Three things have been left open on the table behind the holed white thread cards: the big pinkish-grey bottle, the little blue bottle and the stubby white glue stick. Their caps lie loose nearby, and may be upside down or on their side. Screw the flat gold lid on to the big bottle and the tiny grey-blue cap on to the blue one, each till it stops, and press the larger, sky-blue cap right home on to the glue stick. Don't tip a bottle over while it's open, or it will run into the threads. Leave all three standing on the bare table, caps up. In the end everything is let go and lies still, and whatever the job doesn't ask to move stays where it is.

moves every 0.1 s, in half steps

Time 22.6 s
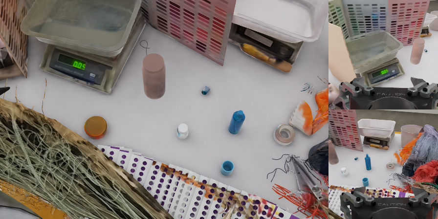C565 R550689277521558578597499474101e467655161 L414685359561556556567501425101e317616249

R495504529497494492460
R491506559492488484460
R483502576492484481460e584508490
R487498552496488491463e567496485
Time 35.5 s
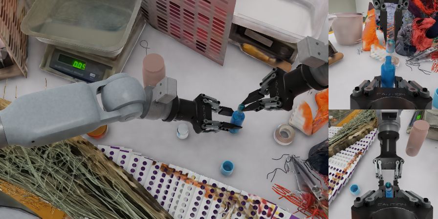C565 R543708347441580502502499600014e560620267 L546728348591542498499499400029e397678316

L496502501501500502487
L496502501500500500487
L496502501500500500487
hold
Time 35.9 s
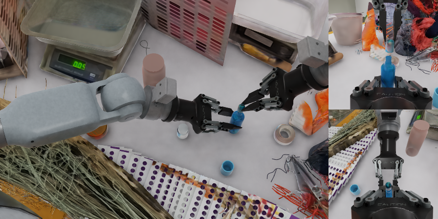C565 R543708347441580502502499600014e560620267 L545728348591542498498499400029e397678316

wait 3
R501504502
R502508503501500502490
R502512503
R502514499
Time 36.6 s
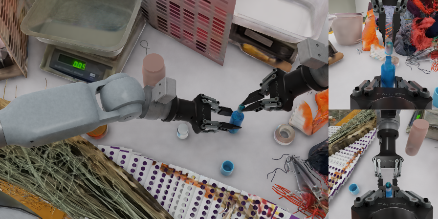C565 R543710347440580502502499600014e559621268 L545728348591542498499499400029e397678316

R502512499e496490512
R500512500e496488515
R506512498
R504512502
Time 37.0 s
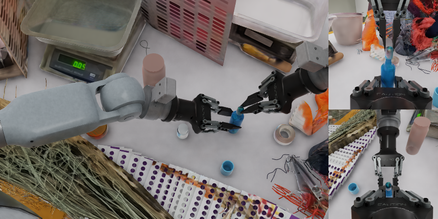C565 R543712347440580502502499600014e558620269 L545728348591542498499499400029e397678316

R503512501
R502514499
R502514499e493496512
R502514499e493494514
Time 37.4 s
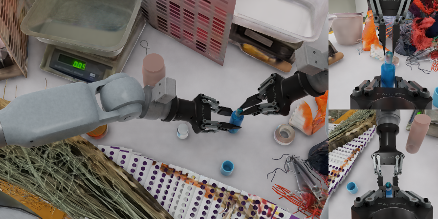C565 R543715347439580503503498600014e558620271 L545728348591542498499499400029e397678316

R504512499
R503512501
R502510499
R502512499
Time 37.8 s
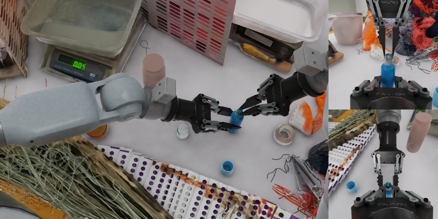C565 R543716348440580502502498600014e557620272 L545728348591542499499499400029e397678316

R500500500
hold
hold
hold
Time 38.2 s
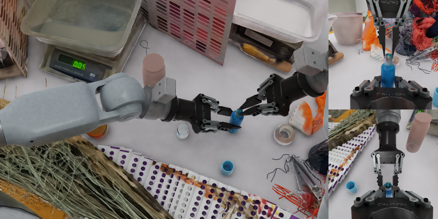C565 R543716348440580503502498600014e558620270 L545728348591542499499499400029e397678316

hold
R502504499500516500490
R502506499500532500490
R501504497501538502490
R501504497500538500490
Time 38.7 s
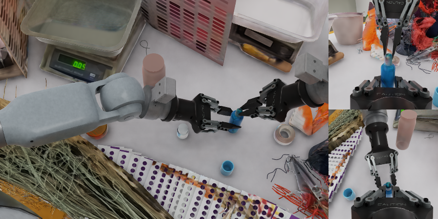C565 R543716348441579514521499598014e563618262 L545728349591542499499499400029e397678316

R501504497499538498490
R501504497501538497490
R501502497502538499490
R502502496500538500490
